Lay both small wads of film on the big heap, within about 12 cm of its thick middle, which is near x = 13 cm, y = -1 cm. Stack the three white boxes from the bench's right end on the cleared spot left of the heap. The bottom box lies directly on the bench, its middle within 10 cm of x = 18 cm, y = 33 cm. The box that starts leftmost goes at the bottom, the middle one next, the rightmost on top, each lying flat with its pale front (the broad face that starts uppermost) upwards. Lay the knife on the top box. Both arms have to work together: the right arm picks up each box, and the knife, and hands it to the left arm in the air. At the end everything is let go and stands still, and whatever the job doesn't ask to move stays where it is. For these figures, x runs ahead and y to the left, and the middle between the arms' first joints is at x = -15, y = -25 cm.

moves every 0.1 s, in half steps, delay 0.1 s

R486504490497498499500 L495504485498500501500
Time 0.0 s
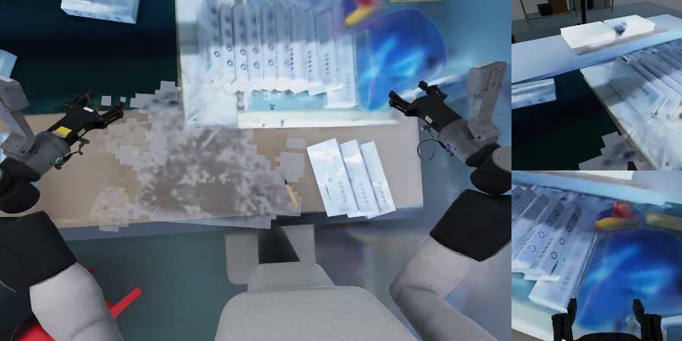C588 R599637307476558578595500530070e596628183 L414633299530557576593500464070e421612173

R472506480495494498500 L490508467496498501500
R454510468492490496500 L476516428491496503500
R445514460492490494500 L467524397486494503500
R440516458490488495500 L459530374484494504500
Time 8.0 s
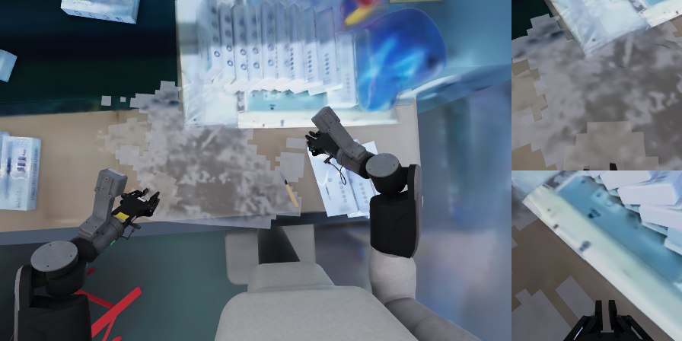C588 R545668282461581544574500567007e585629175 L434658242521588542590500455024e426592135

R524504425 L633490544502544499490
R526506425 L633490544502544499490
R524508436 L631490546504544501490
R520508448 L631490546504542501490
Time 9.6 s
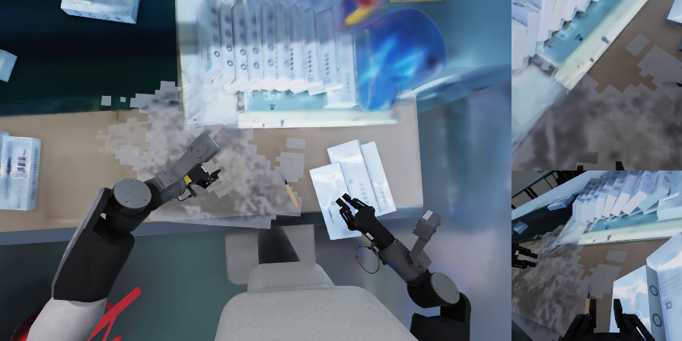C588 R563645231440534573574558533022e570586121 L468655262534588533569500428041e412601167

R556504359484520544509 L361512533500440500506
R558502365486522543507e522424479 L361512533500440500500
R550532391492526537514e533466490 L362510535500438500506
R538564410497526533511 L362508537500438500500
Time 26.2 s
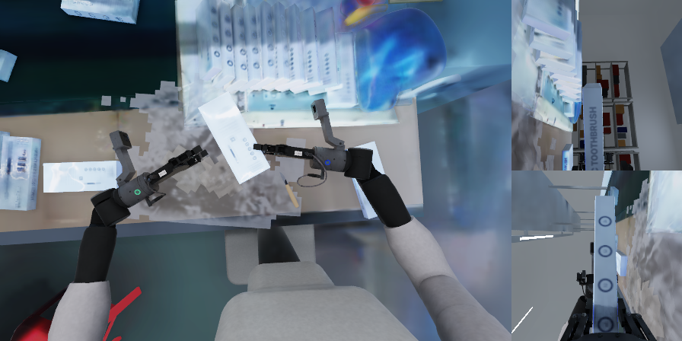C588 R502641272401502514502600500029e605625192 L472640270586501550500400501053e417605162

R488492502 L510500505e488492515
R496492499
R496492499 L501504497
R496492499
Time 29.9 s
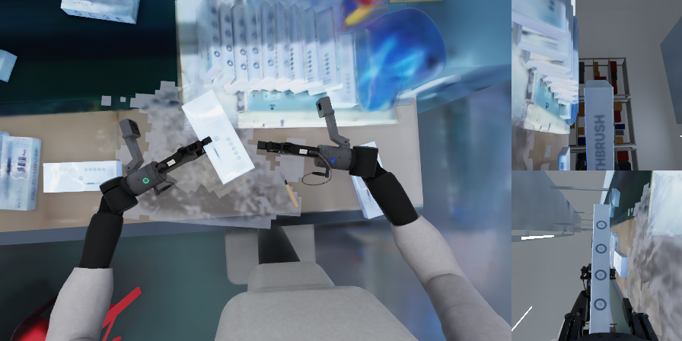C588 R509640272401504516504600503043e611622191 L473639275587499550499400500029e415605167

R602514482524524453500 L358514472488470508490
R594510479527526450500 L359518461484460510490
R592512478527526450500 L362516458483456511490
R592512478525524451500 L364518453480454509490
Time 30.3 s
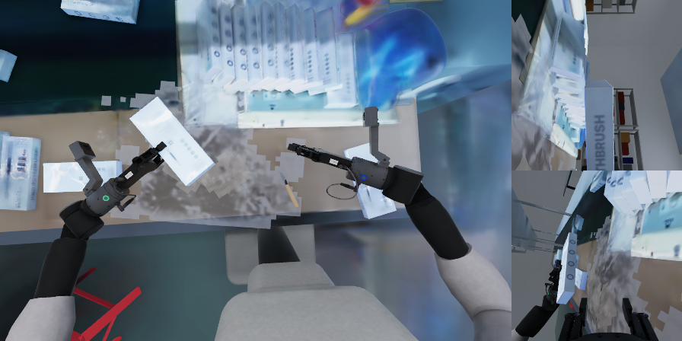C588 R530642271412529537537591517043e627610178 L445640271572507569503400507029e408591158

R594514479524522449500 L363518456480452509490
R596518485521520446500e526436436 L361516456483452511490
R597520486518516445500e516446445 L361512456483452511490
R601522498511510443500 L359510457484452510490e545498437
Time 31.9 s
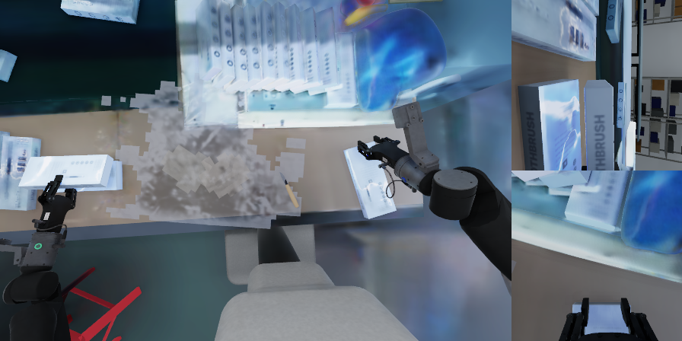C588 R584657277487587548596500527039e642591182 L372654251496538592498407538029e423592137

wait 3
R497514514503498501494 L499508498
R493528528505498502494 L502516495
R494556525503498503491 L503520497
R494576519503498503494 L502518499e515528507
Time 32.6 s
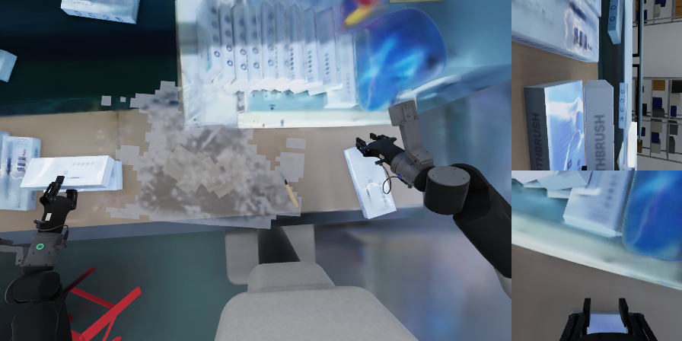C588 R584661281486585550596500528033e641592183 L371656250496538592498408538029e423593137

R506556476 L500510500500500500514e519528506
R516522439 L497504499502498499509
R523506417 L498504494500500500517
R523508409 L500502494500500500510
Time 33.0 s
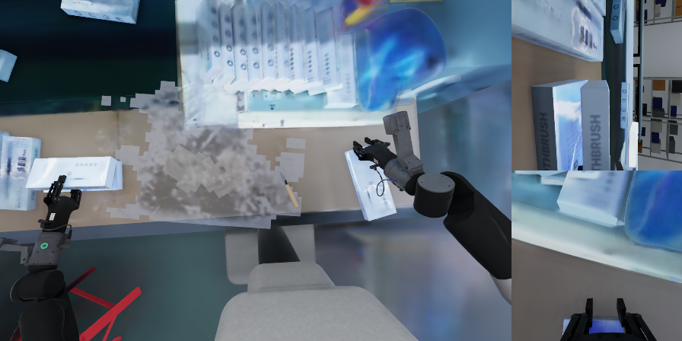C588 R586668277484583553596500528029e642589181 L372658250496538592498407538039e426596137

R520512419495498498500e519436464 L503502471500500500507
R516512431495498498500e509456465 L503502448e525498476
R507498459502502506500 L502474435e533484461
R498486484508504510500 L501442438
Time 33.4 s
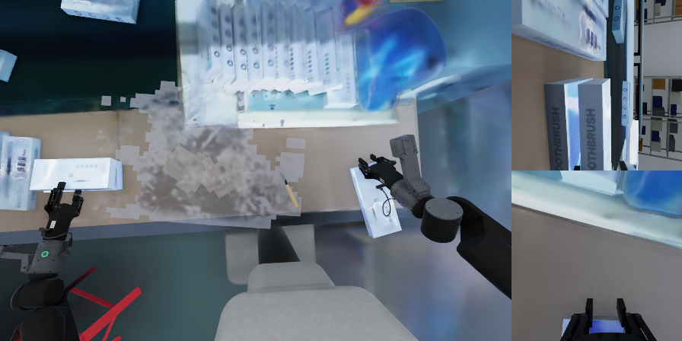C588 R589668265484583553596500528029e645578173 L372657244496538593498407538048e428595134

R497460497523510524500 L502444453
R496438501536516536500 L502466465
R516458439528528541500 L503484484
R527478386519534546500 L502498493e512512498
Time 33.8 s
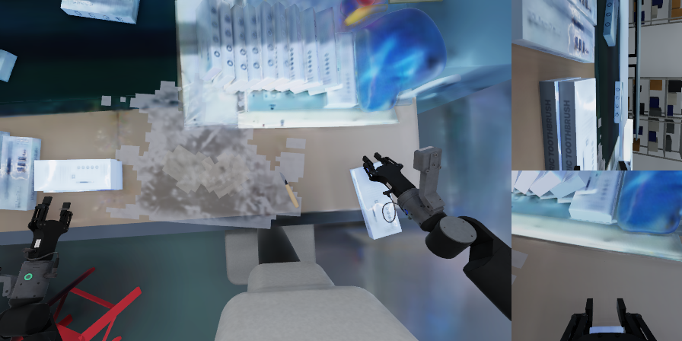C588 R588658265474566570596514522029e640574158 L372647236496537593498407537048e432590128

R535496354511538549500e368454322 L504502499e513518502
R541502347509540548500e351456345
R547502352509544548500
R542500351509542548500
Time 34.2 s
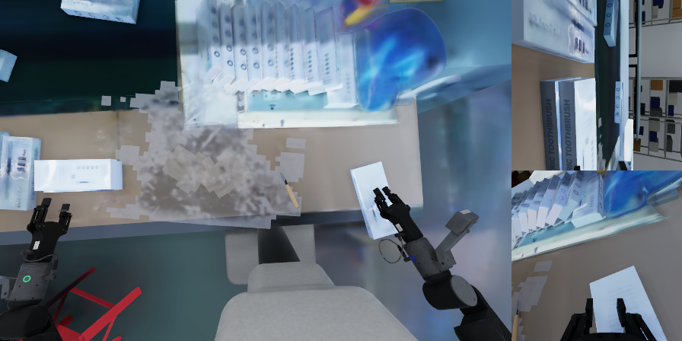C588 R593654240472547584588547503029e617567128 L372647235495538593498407538048e434592128

R539502348509540548505e341482430
R542500351509542548505 Le510514503
R542510374509542550508 Le510516505
R534520394512538551505
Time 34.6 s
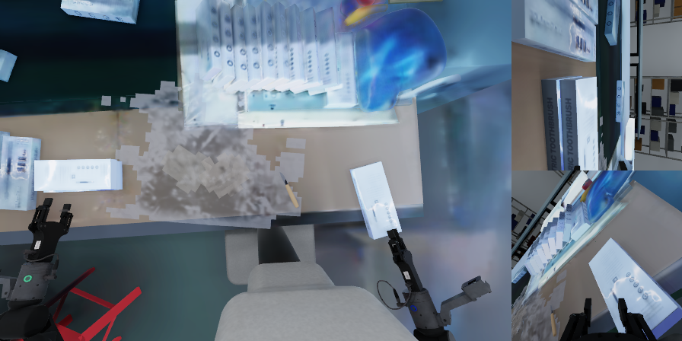C588 R599653211482530594564576488033e592564116 L372648235496538592498408538048e434593128

R516540439513534555510
R508558476514532557508
R500560506516530556511
R498562513514528552507
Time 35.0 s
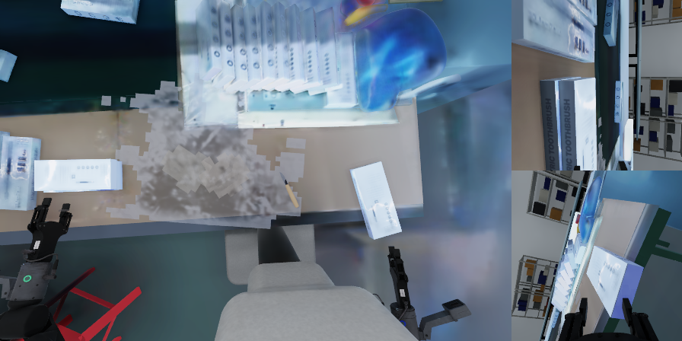C588 R603661200496517598525595484044e587573117 L372647235496538592498407538048e435594128

R497546514512518538507 Le508514504
R498532511508512523500e514540516 Le508514504
R500512506503506509500e516516509
R495504504
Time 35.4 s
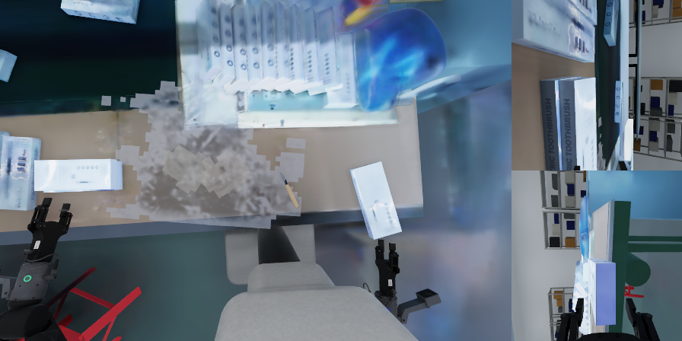C588 R603669202506511599500599489052e587584120 L372647235496538593498407538048e436595128

hold
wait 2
R512500510500490500500 L517494500502504499500
R524500519500482500500 L533488503506506500500
R531502540501478497500 L573470508513514500500
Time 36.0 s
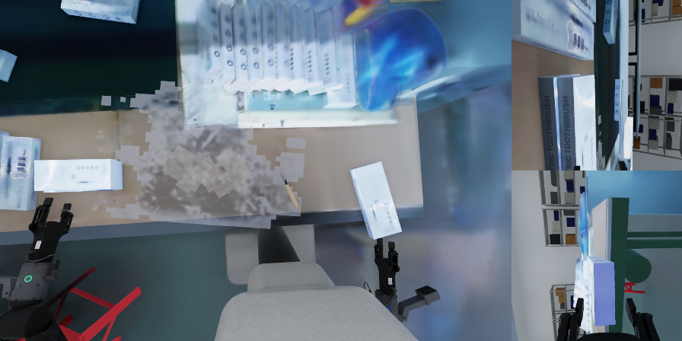C588 R604669203502511599499599489052e590585121 L374647236497537593499407537048e437595128

R527506556500480500500 L605458509516520498500
R514504557502488499493 L628460514516524498500
R505500549502496499493 L638466516516524496500
R499500528502500499481 L643480525515522495500e538492480
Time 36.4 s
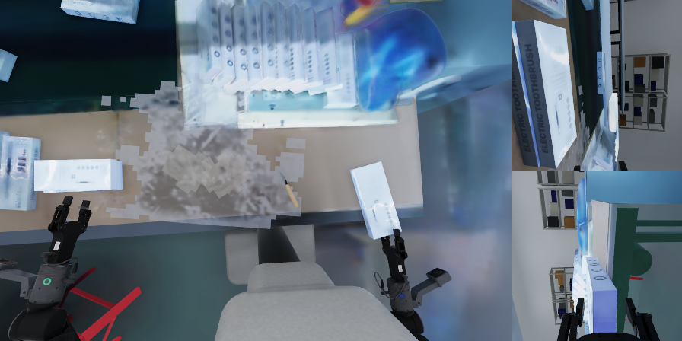C588 R608671212491511599501599489049e598588124 L395639238511527596503404526048e445595124

R500496513502500499485e487508498 L642496530515522495500e529496487
R501498502500500500473e486504497 L645506531513522493500
R504498501500502500480 L642506534513522493500
R502488499500502500483 L641500539513522493500
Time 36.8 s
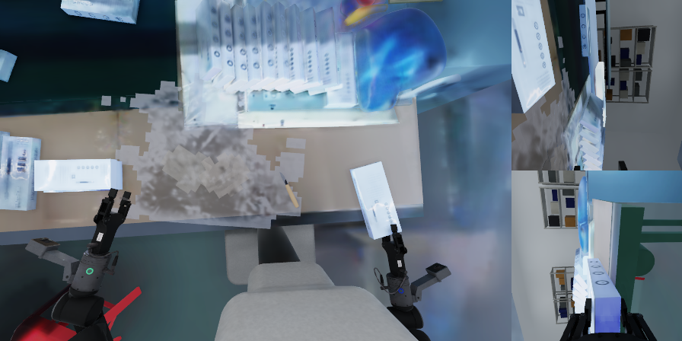C588 R607670215491510599500599490032e596588124 L423639244526517595504402517048e452596122

R500474500499500498484 L641500539513522493500
R488430502502500499484 L641500539515520495500
R480396503 L641500539514520493500
R460376512504498501486 L636498536513520493505
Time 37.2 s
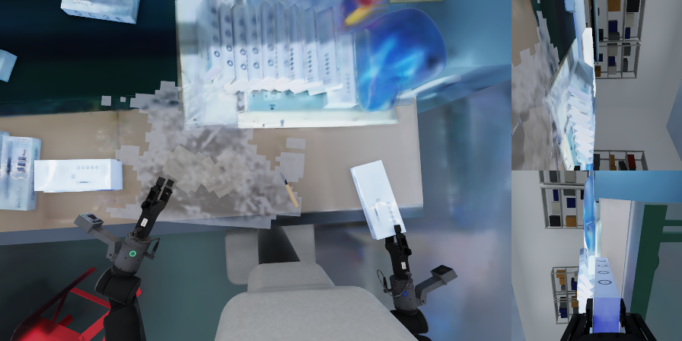C588 R606662216491510599501599490029e595582121 L451640251540509591503400508048e457601124

R448370521504494501486e459404470 L631496534513520493505
R419404546504484501486e471448485 L594496526511514494500e493520517
R398442566504476501490 L562496518507510495500e488512513
R385472582507468502490 L528502507
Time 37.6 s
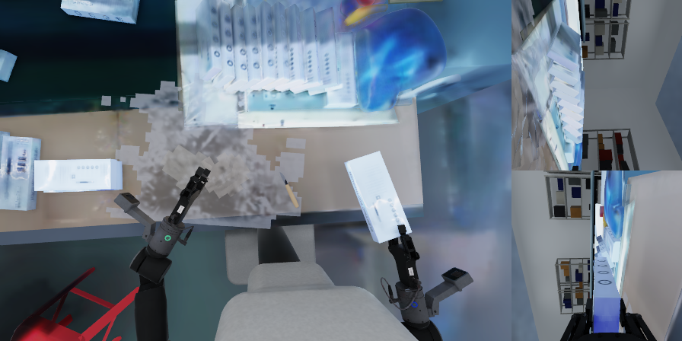C588 R593642222483509598501600491029e591569117 L473640257551501586500400501052e458605128

R381484589507466502490 L511500502
R379490588507466502490
R376488587510466503490
R372488582508468504490e503596539
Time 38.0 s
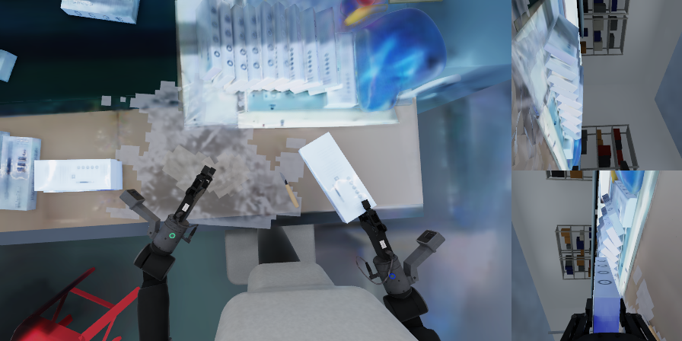C588 R569642238461508592503600493029e596580120 L475640257552500585500400500052e457606129

R369486579508470504490e493600545
R368482571508472506490
R366484565508474506490 Le489496498
R362486558508474504490 Le487496498
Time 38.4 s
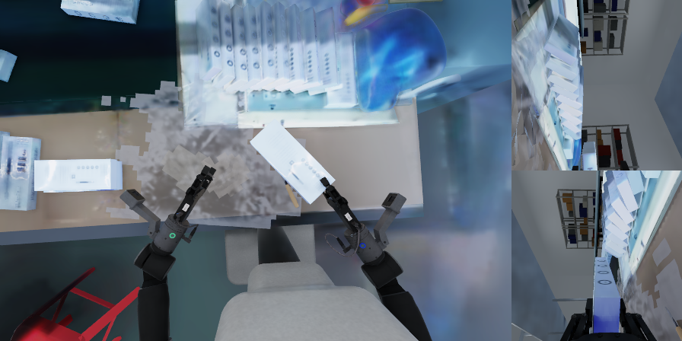C588 R543642252442505582502600495029e595598129 L475640258552500585500400500052e457606129

R358486555508476504490
R366484552506478504490
R371484548506478504490
R405484538506484504490
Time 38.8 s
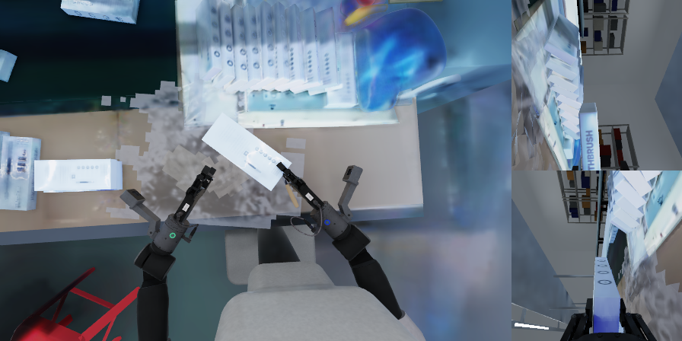C588 R516642261429503571502600498029e590613142 L475640257552500585500400500052e456606129

R437486527506490504490
R471492515e501516527
R489494506e509508514
R499496503
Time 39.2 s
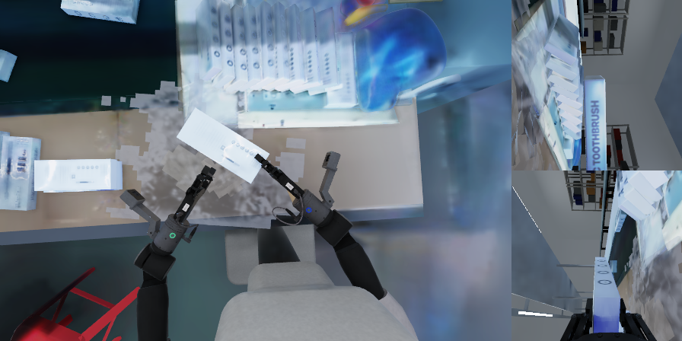C588 R505641265425500566500600500029e587620150 L475640257552500585500400500052e456606129

R499496503
R499494503
R501494502
R501496502
R500496500
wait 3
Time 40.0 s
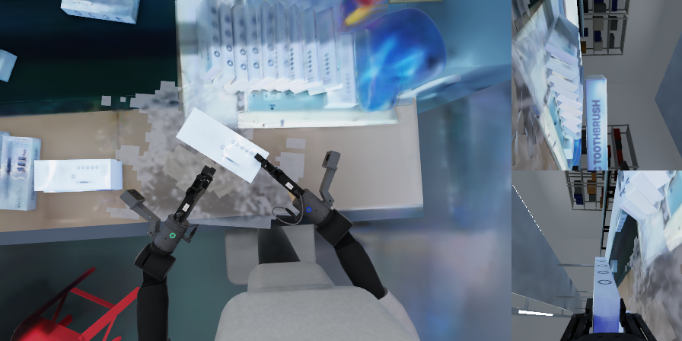C588 R505640265425500566500600500029e588620151 L475640257552500585500400500052e456606129

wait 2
L503500509
L509500520
L519500540500500500494
L528498554500500500494
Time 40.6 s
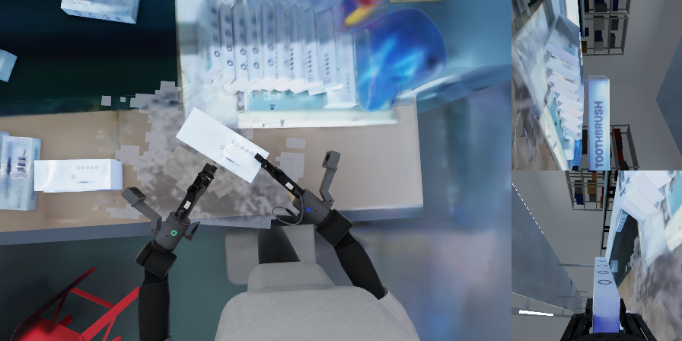C588 R505640265425500566500600500029e588620151 L477640260552501585500400501051e456607130

L524494549502500499493
L517494536
L507498519500500500468
L503498508500500500470
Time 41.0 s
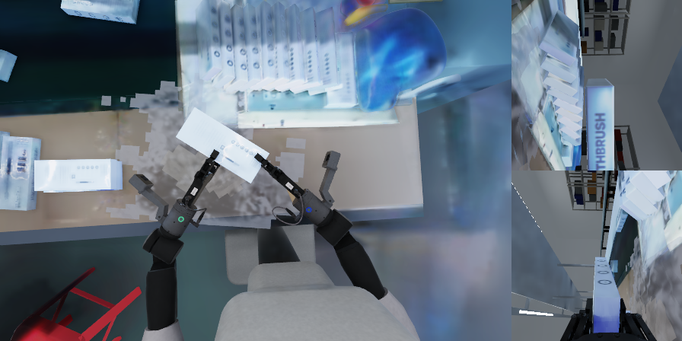C588 R505640265425500566500600500029e588620150 L481640267552500585500400501039e457612135

L501498502500500500481
L501498502501500502486
L501498502501500502486
L501498502500500500486
hold
Le490500501
Le490500501
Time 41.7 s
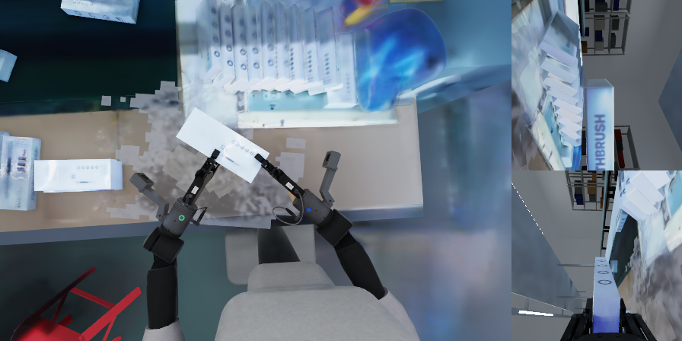C588 R505640265425500566500600501029e588620150 L481640268552501585500400501029e457613136

hold
hold
hold
R498500501498500501516
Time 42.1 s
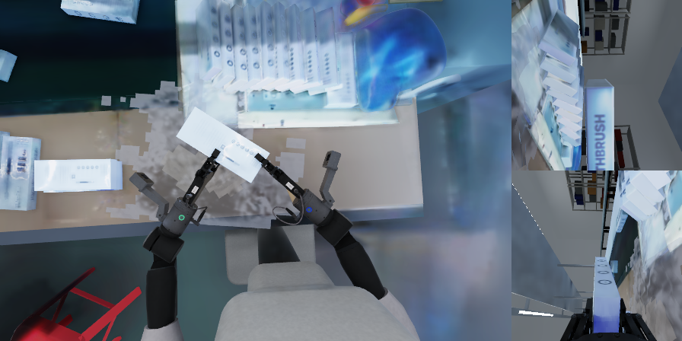C588 R505640265425500566500600501029e587620150 L481640268553501585500400501029e457613136

R500500500498500501516
R500502500499500498513
R501504502
hold
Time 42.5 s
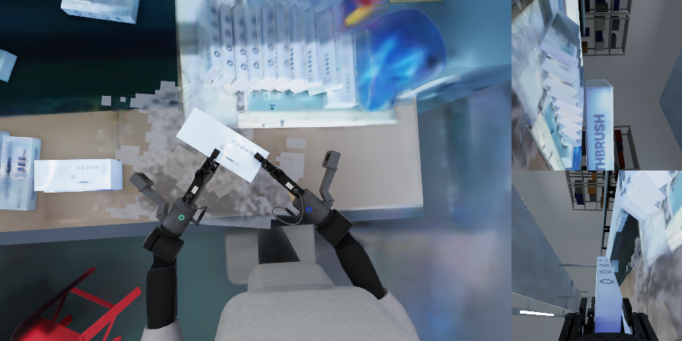C588 R504640265425500566500600500043e587620150 L481640268552501585500400501029e456612136

hold
hold
R515500488 L482498498
R528500477 L467498497
R553512451507498483500 L423502492
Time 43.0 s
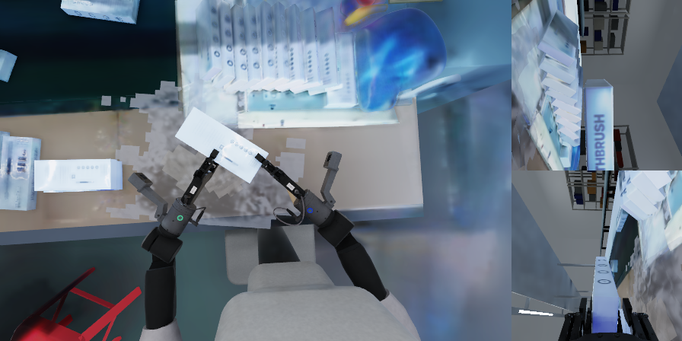C588 R506639264425500566500600500043e589619149 L479639268553500585499400501029e455612136

R567522431513496466500 L392502488499498503490
R562530431518494449500 L364504483494490506490
R550532438521494441500 L361502480489484506490
R544528444523494439500 L359504474485478505490
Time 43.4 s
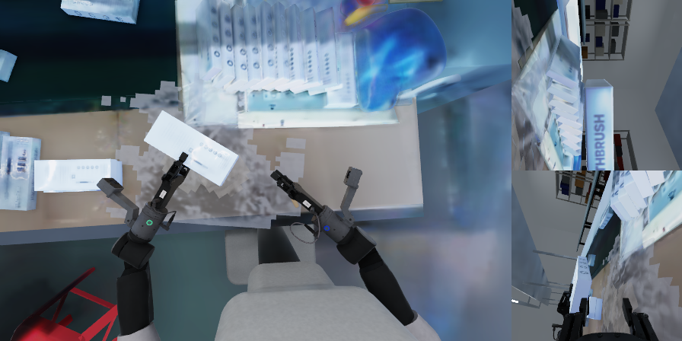C588 R517644253425513565527595512043e601609141 L458639265549502587500400503029e448609135

R541530443521494439500 L358504472483474506490
R540528445523494439500 L360502472481474507490
R540528445523494439500 L360502472481474507490
R537528444521492441500 L360500472482474509490
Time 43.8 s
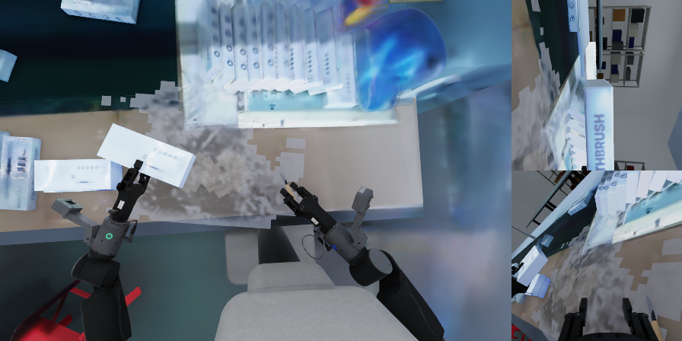C588 R526650244434534567566570529043e610597136 L430639260533514593501401514029e444604131

R537530442521492441500 L358500472481472507490
R535536445517490441500e512450479 L358498472481474507490
R532540448513488440500e507460483 L358500472481474507490
R525546468503482444500 L358500472484474508490e473492508
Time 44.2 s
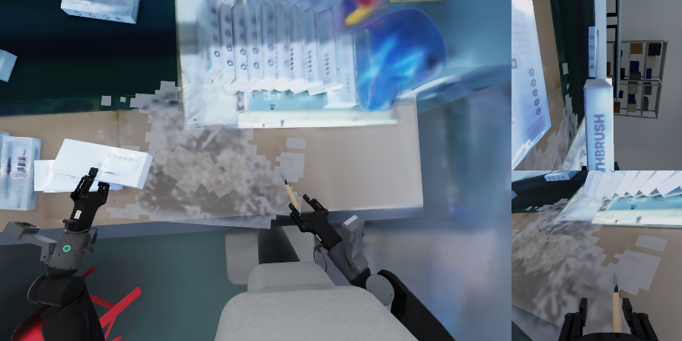C588 R535656234448549570586529543043e615588132 L403638255515527595500404527029e439599130

R514552480496476448500 L360498472483474506490e475498513
R506534500497482463500 L379514477487478505490
R501520504498488477500 L399530485491484505490
R499506504499494492500 L438542493496492501490
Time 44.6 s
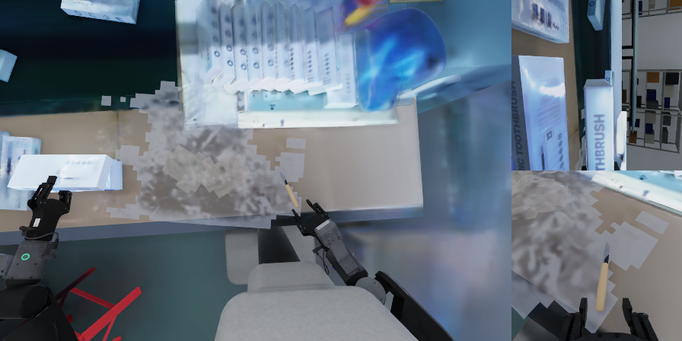C588 R538665230458566563584502554043e616589134 L378641250499537593499407537029e434598132

L468538499
L487522500e504524518
L494508500e508518510
L494498502
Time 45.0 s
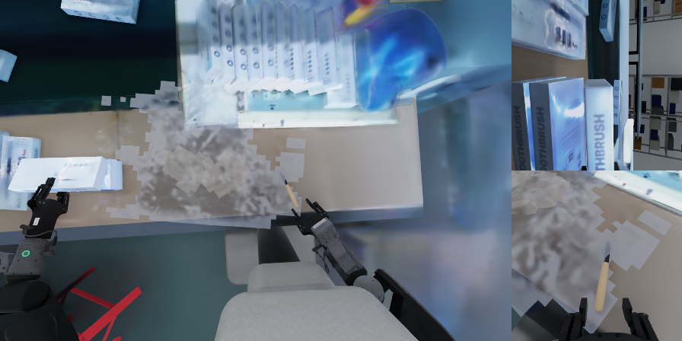C588 R538666230459567562583500556043e616590135 L372647249497538592498408538029e432601136

L496498499
hold
hold
hold
hold
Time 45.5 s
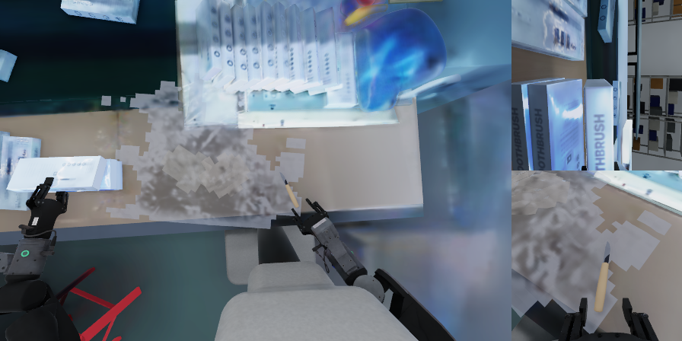C588 R538666230459567562583500556043e616591135 L372647250497538593498407538029e432602136

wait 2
R491506510497504497495 L501508502
R483512517494506496495 L502516506
R475512526494508496494 L502520506500502500490
R477514525492508496500 L501518504
R483506519496506499500 L501510502500502500514
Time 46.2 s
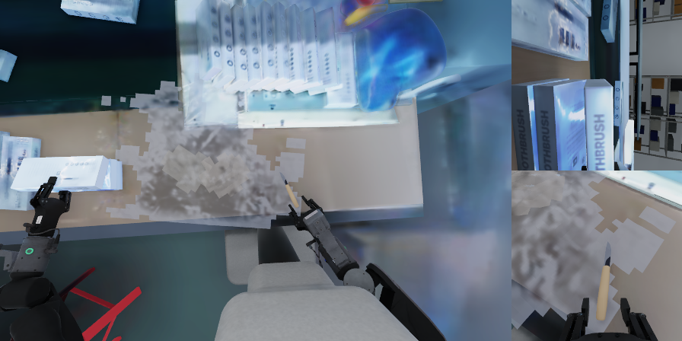C588 R535668233463571560585500552038e611597135 L372649250497538592499408538029e432603137

R493500509 L502506499500500500509e508512506
L503504497500500500517e510510503
L502502495502500499510
L503500471500502500507
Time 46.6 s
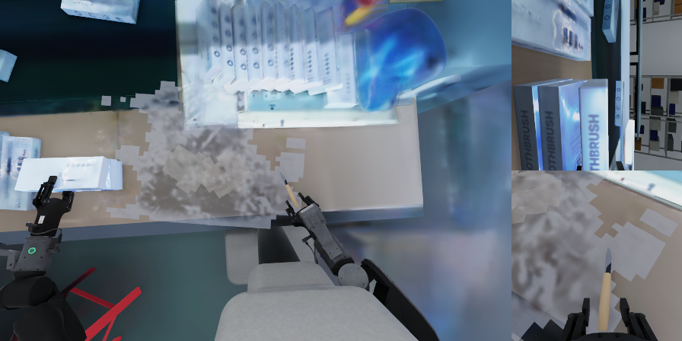C588 R533669235464572560586501551037e607600136 L372651250497538593499407538044e433604138

L503500448
L500474436
L503446437
L502446453
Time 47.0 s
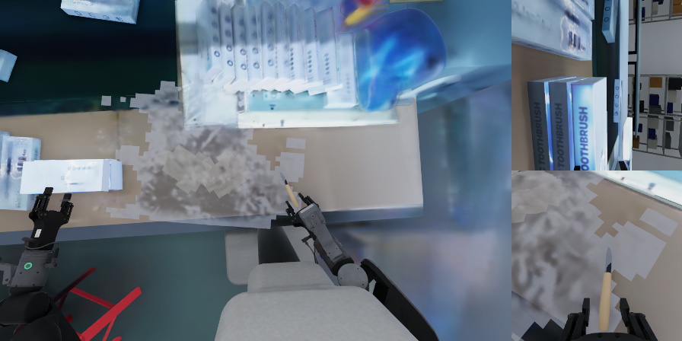C588 R533669235464572560586501551037e607600136 L372646241498537593498407537048e436601133

L502466465
L503486484
L502498493
L504504499
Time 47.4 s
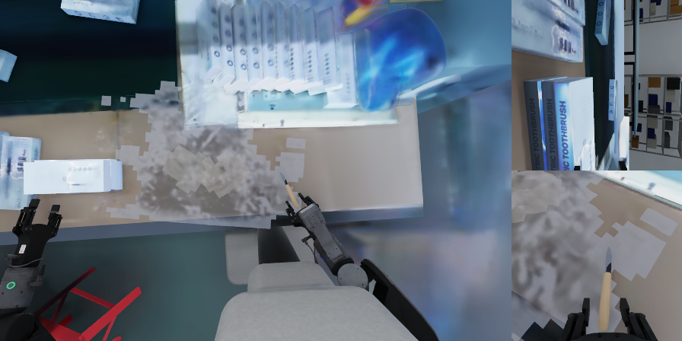C588 R533669235464572560586500551037e607600136 L372640236497537593499407537048e437596129

L504502499
L504502499
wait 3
R500504500
R500508500
